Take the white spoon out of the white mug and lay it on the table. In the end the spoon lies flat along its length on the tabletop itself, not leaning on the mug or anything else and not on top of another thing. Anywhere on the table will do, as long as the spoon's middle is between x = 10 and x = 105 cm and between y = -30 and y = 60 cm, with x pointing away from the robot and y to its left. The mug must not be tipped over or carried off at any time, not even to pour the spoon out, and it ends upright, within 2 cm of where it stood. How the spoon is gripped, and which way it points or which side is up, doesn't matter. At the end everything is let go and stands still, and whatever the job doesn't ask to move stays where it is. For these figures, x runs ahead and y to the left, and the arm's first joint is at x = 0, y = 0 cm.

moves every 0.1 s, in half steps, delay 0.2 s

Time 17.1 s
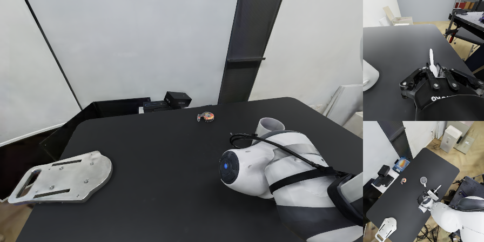C539 R599616301585553508509500400027e573469263

R500496500498500501540
R499488498498500501540
R497478499498500501540
R488452498498500501540
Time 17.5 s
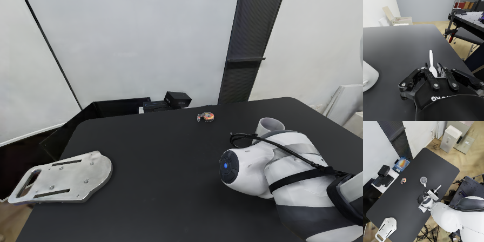C539 R599616301585553508509500400039e573469263

R482428499499500503535
R472402496499498503527
R467386490497498503518
R472390486496498502510
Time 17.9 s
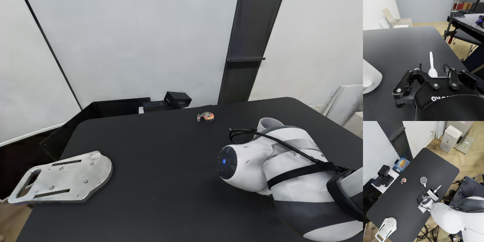C539 R598610302585552507508501400078e575465261

R478402483494498502500
R489434483494496502500
R500462485495496504500
R506482484494496502500
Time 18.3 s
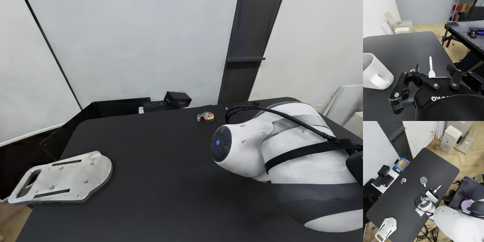C539 R592597302585552507508502400087e577457257

R507490486
R506494489
R503492492
R501492493
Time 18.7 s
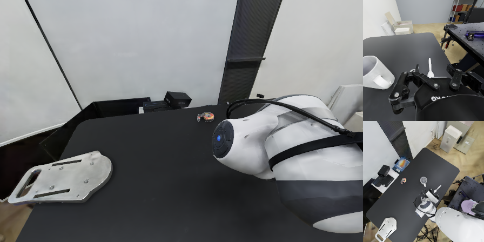C539 R593595301585552507508501400087e578455255

R500494496
R500496500
hold
R501504502
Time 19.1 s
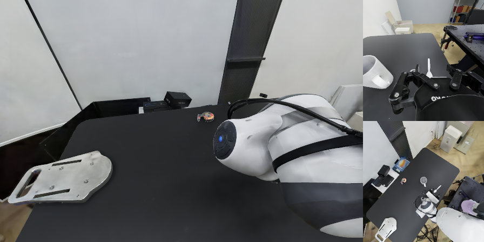C539 R593594300585552508509499400087e579454255

R502506504
R499506503
R499506503
R499504503
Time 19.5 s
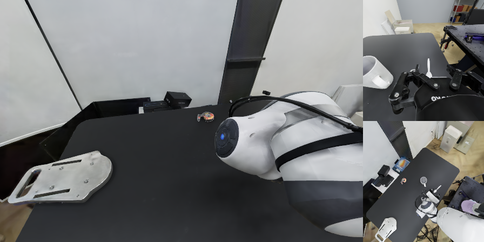C539 R593594300584553507509499400087e579453255

R499502503
hold
hold
hold
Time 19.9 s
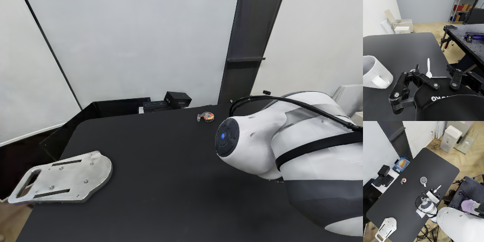C539 R593594300584553507509499400087e580453255

hold
hold
hold
hold
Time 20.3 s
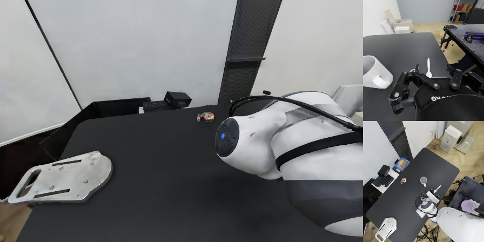C539 R593594300584553507509499400087e580453255

hold
hold
hold
hold
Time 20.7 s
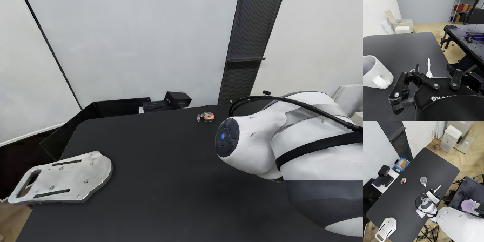C539 R593594300584553507509499400087e580453255

done
